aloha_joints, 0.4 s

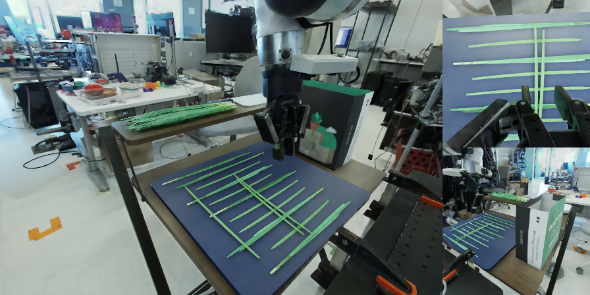R joints 13 27 -5 -119 6 132 5, 515 82 150, -25 1 -97, 2 100 1, 34. Camera 290 437 361, 68 -57 -46, -62 -78 4
[0.230, 0.465, -0.096, -2.073, 0.103, 2.299, 0.086, 0.38]

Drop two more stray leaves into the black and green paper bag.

[0.230, 0.698, -0.076, -1.893, 0.137, 2.228, 0.112, 0.38]
